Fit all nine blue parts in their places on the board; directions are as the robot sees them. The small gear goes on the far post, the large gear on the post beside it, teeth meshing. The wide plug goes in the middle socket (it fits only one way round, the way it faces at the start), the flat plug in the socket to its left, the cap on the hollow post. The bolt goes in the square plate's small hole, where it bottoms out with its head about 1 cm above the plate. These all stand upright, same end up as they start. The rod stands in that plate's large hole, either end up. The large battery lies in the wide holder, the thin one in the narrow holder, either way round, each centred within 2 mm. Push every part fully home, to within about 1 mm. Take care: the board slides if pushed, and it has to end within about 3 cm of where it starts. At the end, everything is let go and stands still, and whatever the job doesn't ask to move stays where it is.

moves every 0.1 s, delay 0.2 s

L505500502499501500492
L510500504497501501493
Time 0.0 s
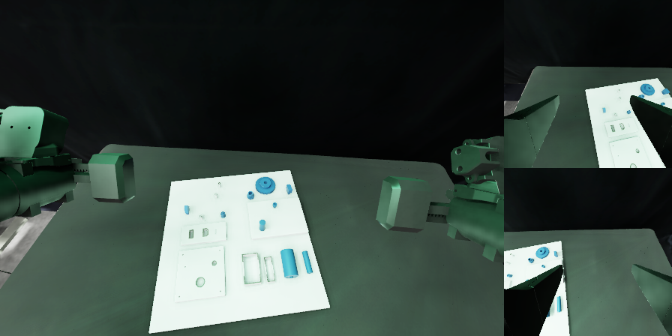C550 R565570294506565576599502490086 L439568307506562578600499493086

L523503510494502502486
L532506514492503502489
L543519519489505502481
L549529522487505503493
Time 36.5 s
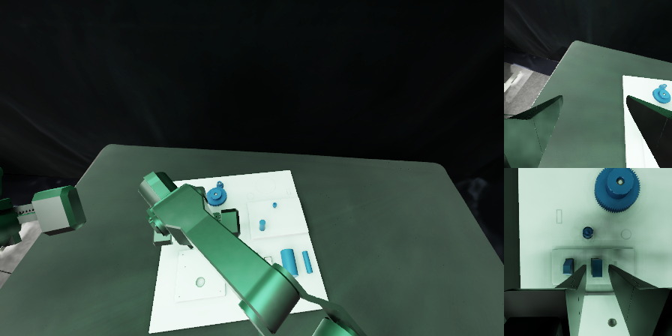C550 R470631305496594533599500511027 L412581295483568571597499525078

R544495517495500500500
R557500521494500499500
R563500523493500499500
R563500523493500499500
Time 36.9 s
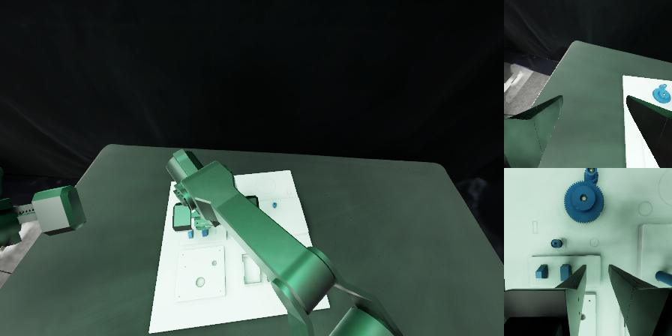C550 R483627311497596527599500510027 L412581295483568571597499525078

R562500523493500499500
R549502518495499499500
R540503515496500500500
R521503509
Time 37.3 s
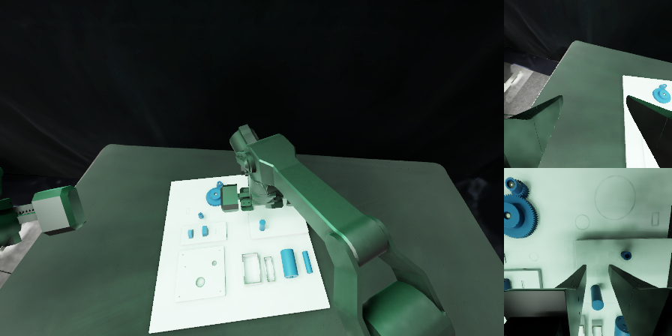C550 R508627320498598517600500510027 L412581295483568571597499525078

R509502504
R501500501
hold
hold
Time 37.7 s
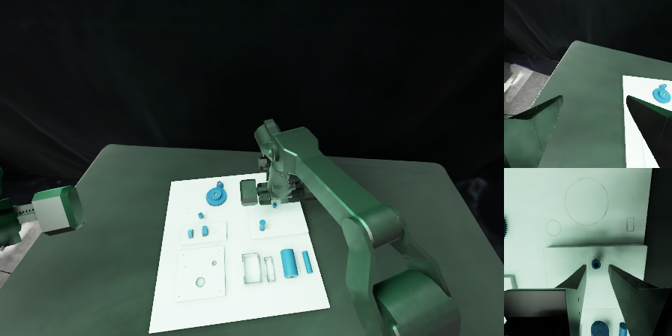C550 R516629323498599514600501510027 L412581295483568571597499525078

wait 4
R500503501499499499500
R500505501
R500509500
R499512500500499500500
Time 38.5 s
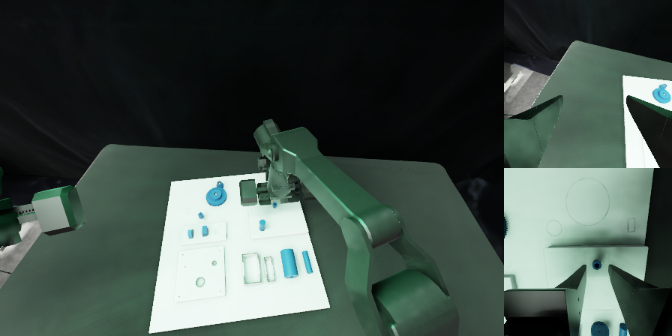C550 R516629323498599514599501510027 L412581295483568571597499525078

R499510501
R499509500
R499504500500500499473
R500502500500500499473
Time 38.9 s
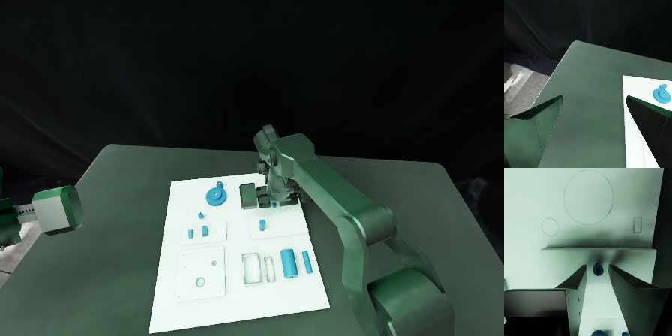C550 R516633323498599514599500511027 L412581295483568571597499525078

R500500500500500500486
R500500500500500500492
R501500500500500500492
R500500500500500500492
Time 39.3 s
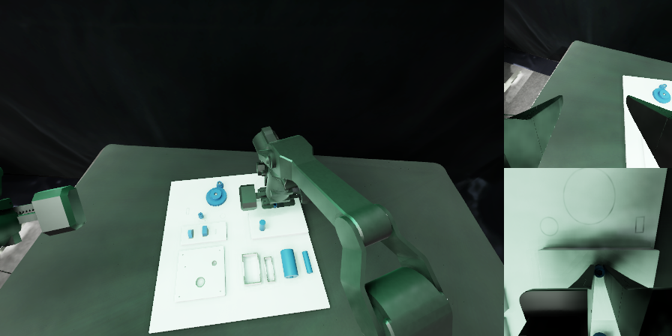C550 R516634323499599514599500512009 L412581295483568571597499525078

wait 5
R500492500
R500484500
R495476495
R491472491
R480480480
R471491472
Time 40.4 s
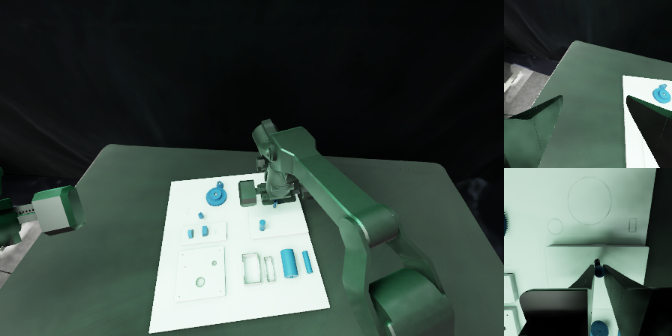C550 R515627322499599514599500512009 L412581295483568571597499525078

R462500462
R457501458
R454501455
R453501454499500501492
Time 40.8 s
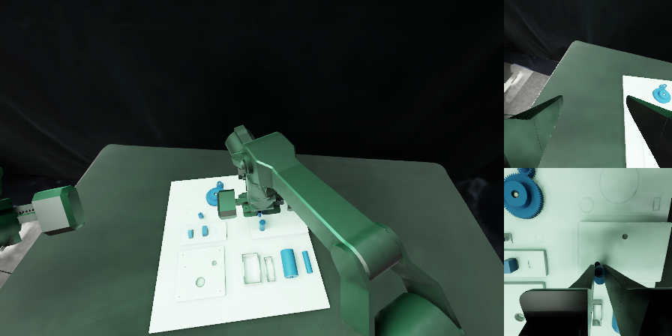C550 R505623312499599514599499512009 L412581295483568571597499525078

R457502458
R461503462
R472511472
R479517480
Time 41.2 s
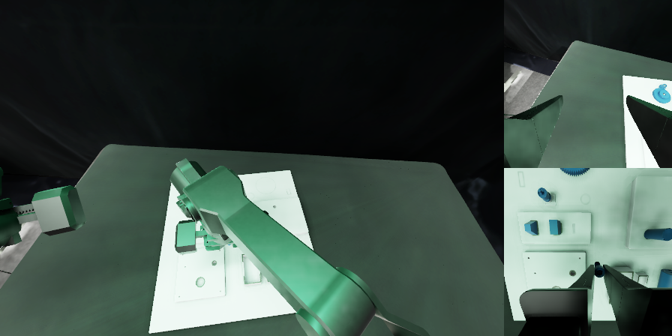C550 R484623293499599513599500512009 L412581295483568571597499525078

R491517491
R497514497
R500507500
R501503500
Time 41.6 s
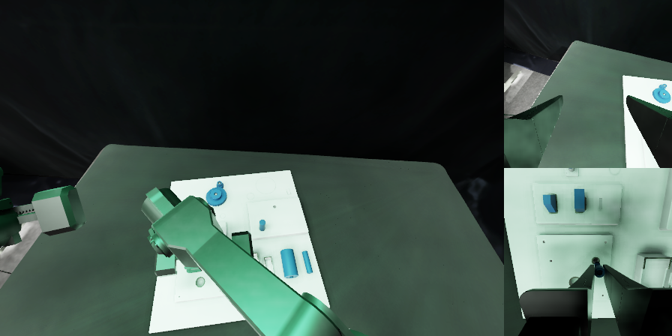C550 R477629286499599514599500512009 L412581295483568571597499525078

hold
hold
hold
hold
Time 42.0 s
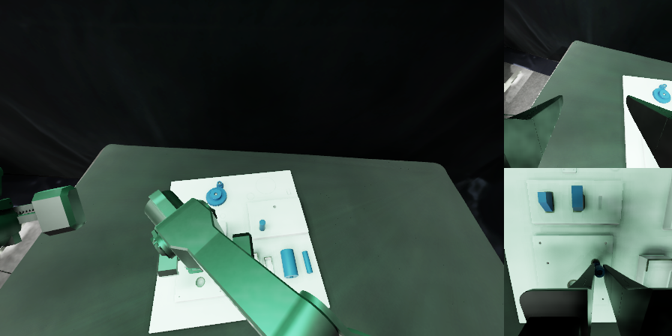C550 R477630286499599514599499512009 L412581295483568571597499525078

R499500500
R498500500
R498501501
R499503500
R500505500
R500505500
R500505499
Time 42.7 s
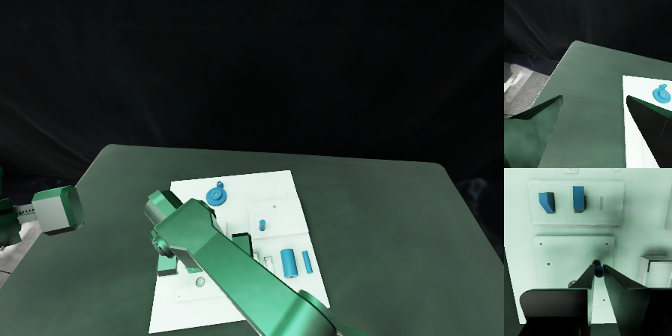C550 R477631286499599514599500512009 L412581295483568571597499525078

R500505499
R500505500
R500503500
R500503500
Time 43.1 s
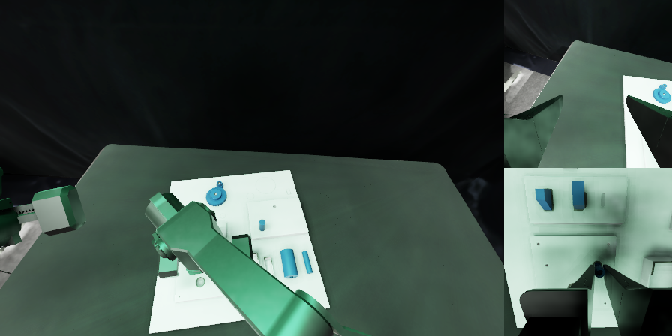C550 R477633286499599514599500512009 L412581295483568571597499525078

R501504500
R501504500
hold
hold
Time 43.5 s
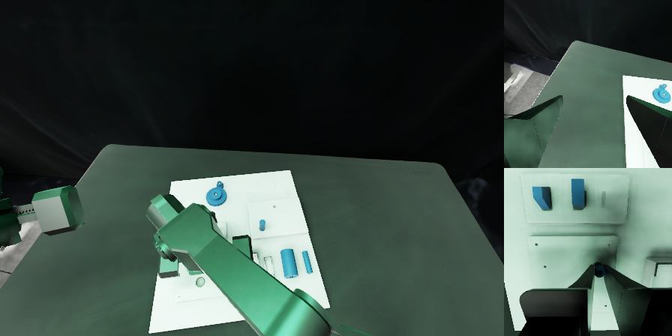C550 R477634286499599514599500512009 L412581295483568571597499525078

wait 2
R500499500499500500520
R500497500499500500520
R500498500500500500518
R499498500
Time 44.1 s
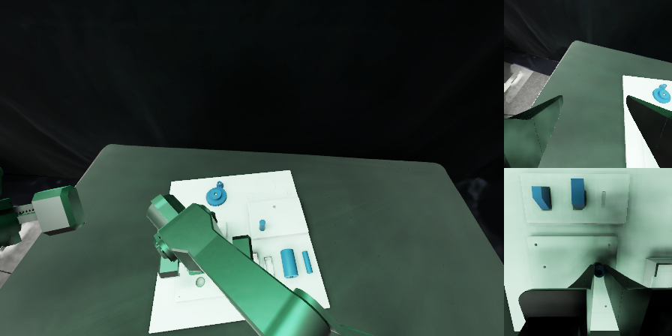C550 R477634286499599514599500512010 L412581295483568571597499525078

R500491500
R499483500
R507473505499500500500
R514468510
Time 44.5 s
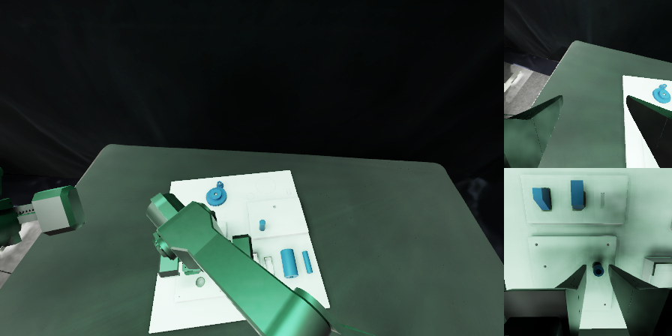C550 R477632286499599513599499512027 L412581295483568571597499525078

R529476521496500500500
R539486527494500499500
R547496533494500499500
R549499535494500499500
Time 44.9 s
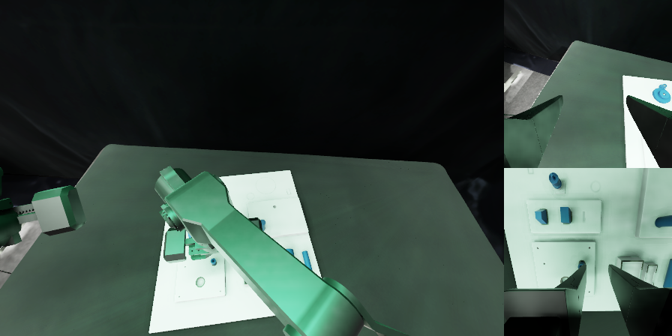C550 R485622291499600510599499512027 L412581295483568571597499525078

R543501531494500500505
R537503525495500500505
R520504514
R509503507
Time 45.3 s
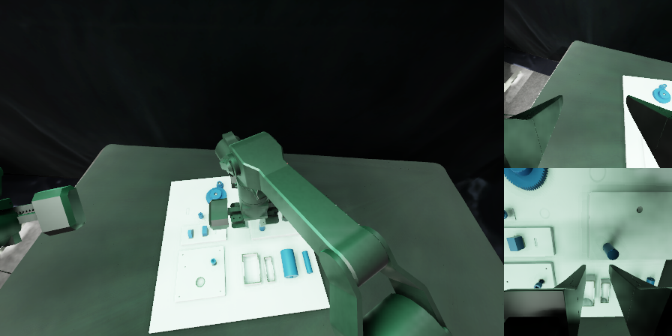C550 R502622303500600502599499511028 L412581295483568571597499525078

R501501502
hold
hold
hold
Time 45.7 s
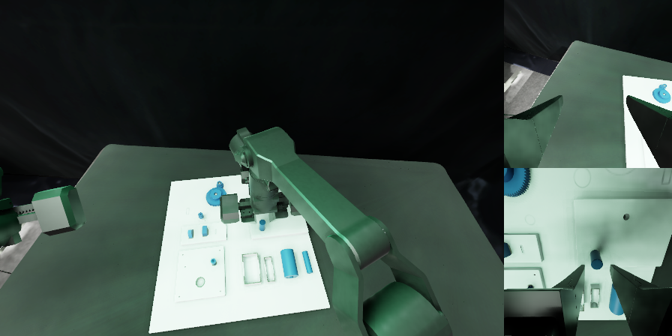C550 R507624307500600499599500511031 L412581295483568571597499525078

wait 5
R500504499499500500500
R500508499
R500514499
R499518500
R500516500
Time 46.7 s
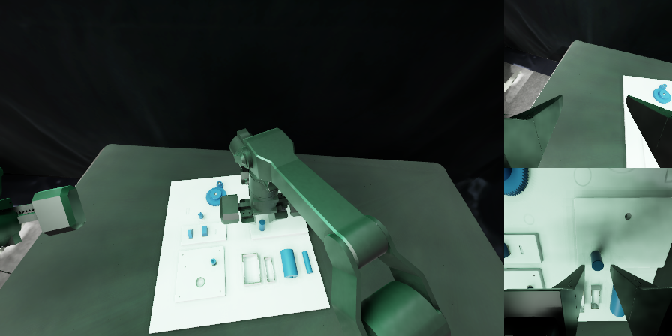C550 R507625307500600498599500511031 L412581295483568571597499525078

R500511500
R500506499499500500476
R500502499499500500476
R500500500500500500488
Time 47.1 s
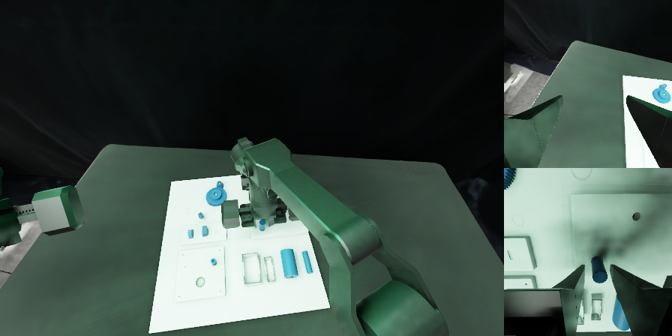C550 R507630307500600498599500511031 L412581295483568571597499525078

R501501500500500500495
R501501500500500500495
R501500500500500500495
hold
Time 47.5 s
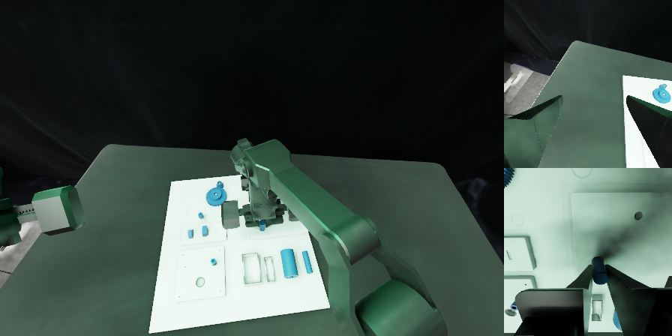C550 R506631307500600498599500511013 L412581295483568571597499525078

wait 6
R500492500
R500484500
R493477495
R487475489
R473484477
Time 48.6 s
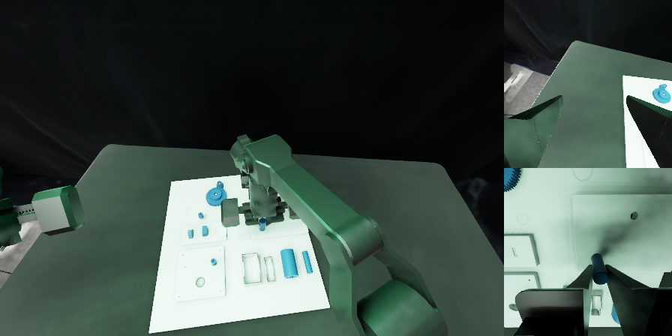C550 R506627306500600497599500512013 L412581295483568571597499525078

R462493468
R452499459
R448500455499501501490
R450500456
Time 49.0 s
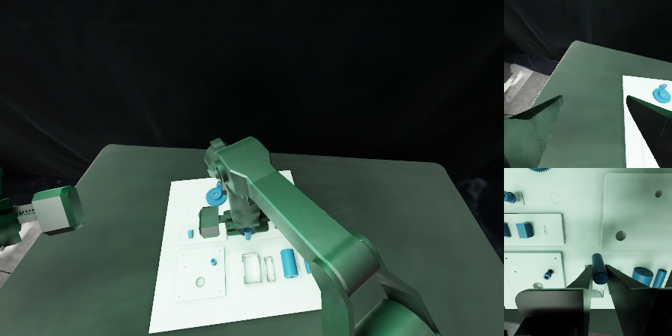C550 R495622296500600498599500512013 L412581295483568571597499525078

R453500459
R463506469
R471512476
R485514488
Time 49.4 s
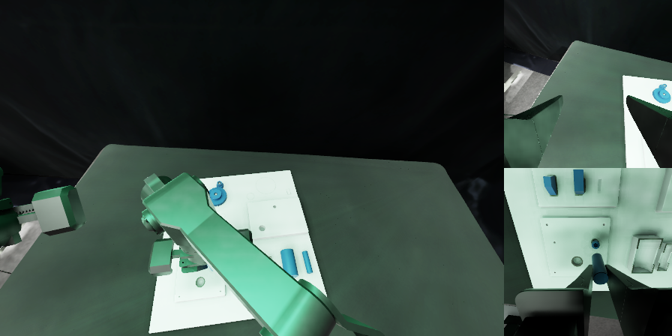C550 R476622279500600497599500511013 L412581295483568571597499525078

R494512495
R499506500
R500502501
hold
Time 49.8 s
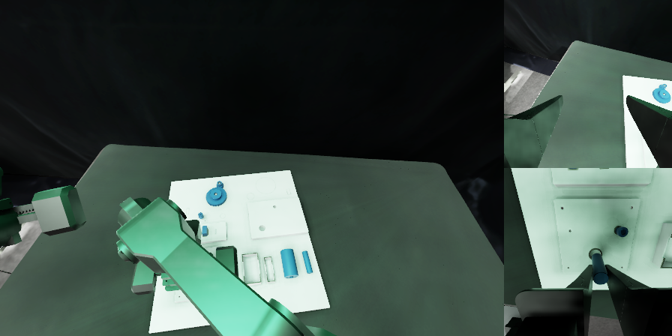C550 R470627275500600497599500511013 L412581295483568571597499525078

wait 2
R498500500
R497501501
R498502501
R499503501
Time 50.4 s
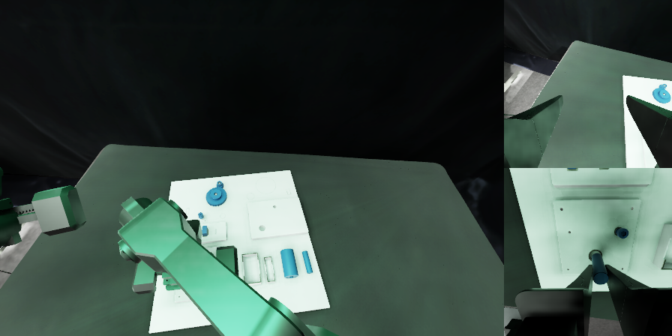C550 R470627275500600498599500511013 L412581295483568571597499525078

R500504500
R500505500
R500505500
R501505500
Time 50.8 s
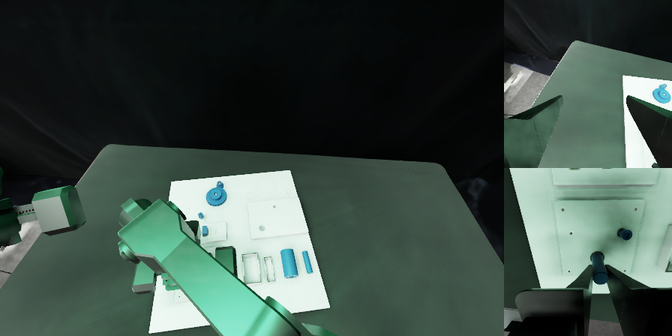C550 R470628275500600498599500511013 L412581295483568571597499525078

R500500500
R500500500
hold
hold
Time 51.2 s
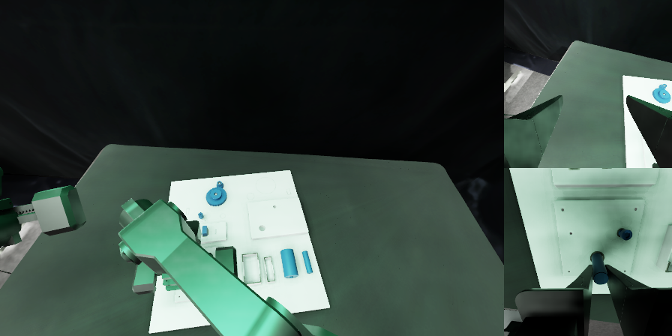C550 R470629275500600498599500511013 L412581295483568571597499525078

hold
R500499500
R500497500
R500493500
R500490500
R501492499501500501490
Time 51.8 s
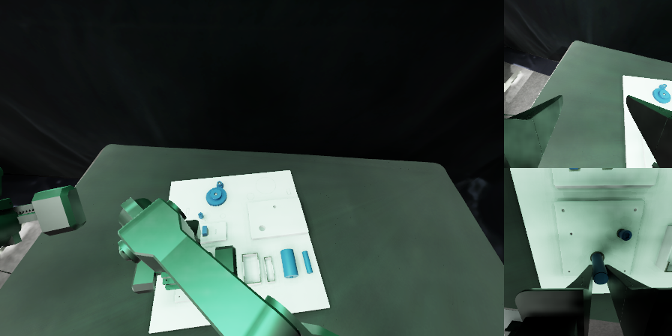C550 R470628275500600498599500511013 L412581295483568571597499525078

R501496499
R502502499
R501505499
R501505499
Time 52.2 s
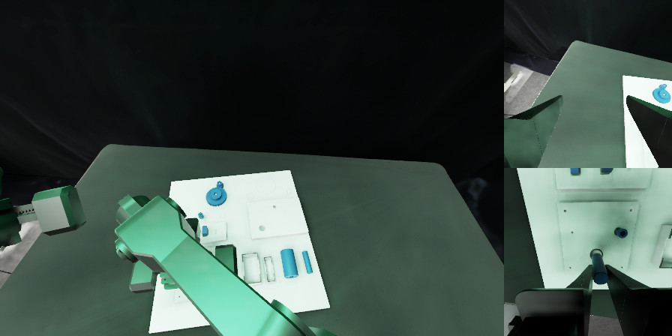C550 R470625275499600498599501511013 L412581295483568571597499525078

R500505500
R500503500
hold
hold
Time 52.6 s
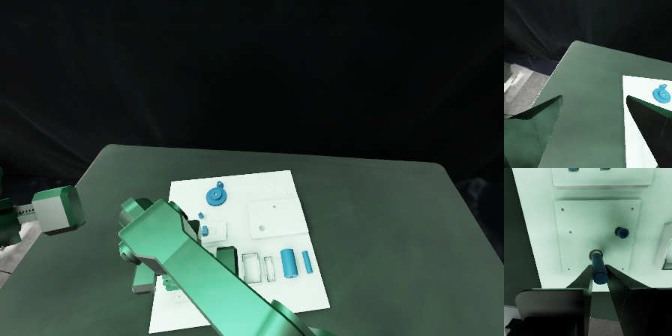C550 R470627275499600498599501511013 L412581295483568571597499525078

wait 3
R499501500
R500502501
R500503501
R500504500
R500504500
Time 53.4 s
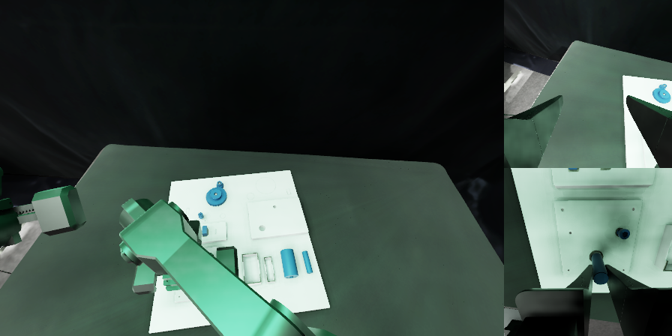C550 R470628275499600499599501511013 L412581295483568571597499525078

R500505500
R500505500
R500506500
R500500500
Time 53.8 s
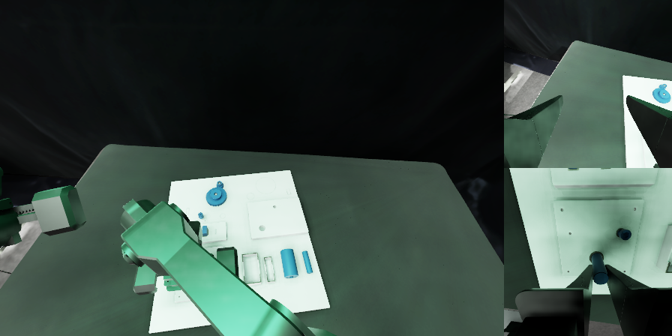C550 R470629275499600499599501511013 L412581295483568571597499525078

R500500500
hold
hold
hold
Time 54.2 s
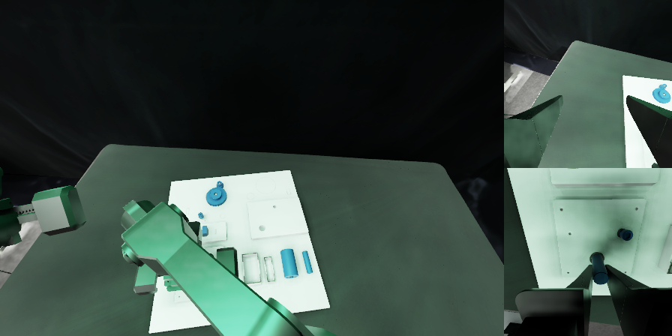C550 R470629275499600498599501511013 L412581295483568571597499525078

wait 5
R500502500
R500504501
R500504500
R500504499
R500504500
R500503500
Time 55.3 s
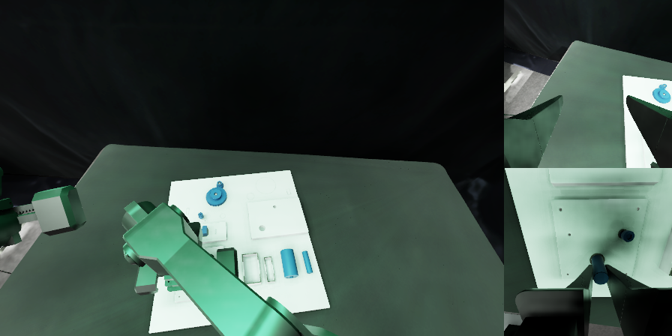C550 R470630275499600498599501511013 L412581295483568571597499525078

R501502499
R500502500
R500502500
hold
hold
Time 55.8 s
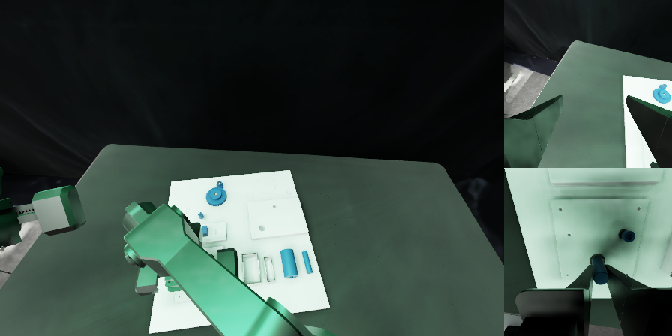C550 R470631275499600499599501511013 L412581295483568571597499525078

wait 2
R500500500500500501521
R500499500500500501521
R500499499500500500519
hold
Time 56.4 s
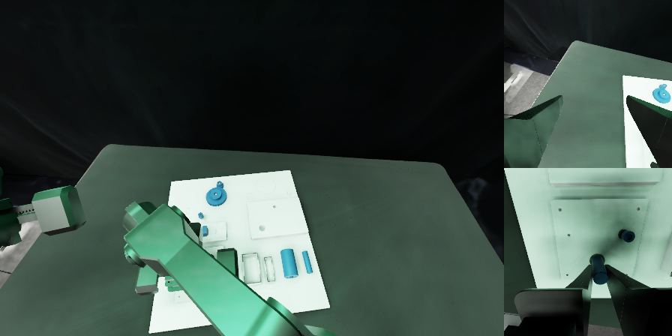C550 R470631275499600499599501511024 L412581295483568571597499525078

R501492499
R501484500
R502480499
R504480499
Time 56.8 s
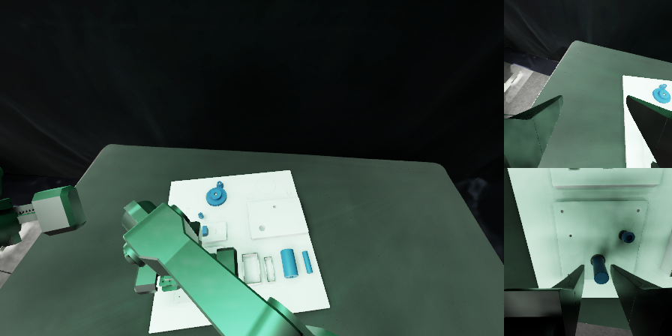C550 R470629276498600499599502511032 L412581295483568571597499525078

R516488502
R528495504
R544501508500501499507
R554501509500501499507
